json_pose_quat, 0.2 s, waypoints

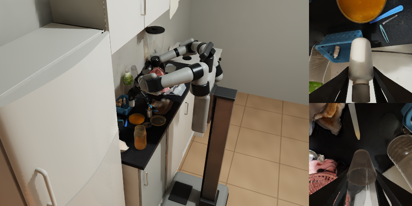R 481 -206 127, 11 -16 -98, 86 51 1, 42. L 468 39 169, 49 -9 -86, 18 98 0, 37. Camera -282 1478 1236, 31 -77 -56, -93 -37 0
{"right": {"position": [0.481, -0.206, 0.127], "rotation": [0.089, 0.493, 0.864, -0.045], "gripper": 0.042}, "left": {"position": [0.468, 0.039, 0.169], "rotation": [0.259, 0.088, 0.962, -0.021], "gripper": 0.037}}

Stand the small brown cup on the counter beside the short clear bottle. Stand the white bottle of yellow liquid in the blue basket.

{"right": {"position": [0.483, -0.238, 0.085], "rotation": [0.086, 0.481, 0.871, -0.047], "gripper": 0.039}, "left": {"position": [0.505, -0.020, 0.163], "rotation": [0.257, 0.083, 0.963, -0.027], "gripper": 0.031}}
